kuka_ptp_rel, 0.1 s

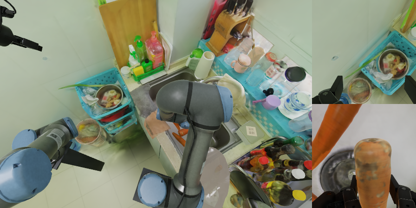R joints -83 -134 -123 -6 89 -84, 533 -376 -154, 13 0 -99, 99 1 13, 45. L joints -44 -53 -110 -84 71 40, 369 373 430, 48 3 -88, 3 -100 -2, 87. Camera 26 -315 945, 43 14 -89, 31 -95 0

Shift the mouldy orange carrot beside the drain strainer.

R: PTP_REL {A1 0.04, A2 -0.63, A3 0.06, A4 0.50, A5 -0.01, A6 0.05}
R: GRIP(4.8)
